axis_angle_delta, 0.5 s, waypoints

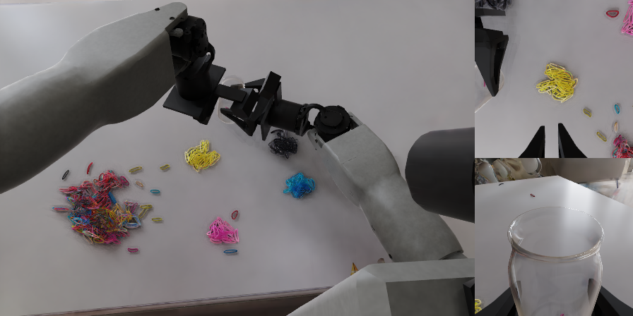R 599 77 57, 42 89 -18, 90 -43 0, 54. L 514 138 149, -11 -17 -98, -88 47 2, 11. Camera 98 165 938, 39 -10 -92, -7 -99 7

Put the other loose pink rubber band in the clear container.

right position: -0.1 -0.1 -0.2; rotation: -0.37 0.85 -0.38 0.5; gripper: 5.0
left position: -11.5 7.9 -4.6; rotation: 0.42 -0.14 0.90 14.2; gripper: 1.6
